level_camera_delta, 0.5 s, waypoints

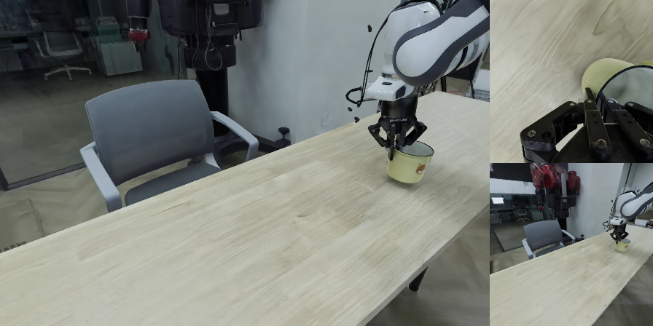R 380 373 670, 13 99 -3, 98 -13 -16, 10. Camera 448, -1 50 86, 100 2 0

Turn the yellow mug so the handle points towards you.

R508494524499556497490
